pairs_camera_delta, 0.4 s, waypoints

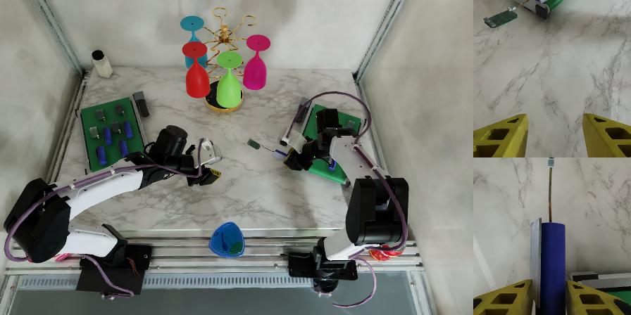R 168 3 976, -51 19 84, 44 -78 45, 22. L -62 32 905, 77 11 63, 27 84 -47, 40. Camera 946, 3 -49 -87

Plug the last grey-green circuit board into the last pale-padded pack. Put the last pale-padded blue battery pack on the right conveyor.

R: position x=+26 y=-17 z=+9 rotation rx=-0.1 ry=+14.9 rz=+20.8 grip=-22 | L: position x=-3 y=+4 z=+2 rotation rx=-0.3 ry=-0.7 rz=+0.5 grip=-1
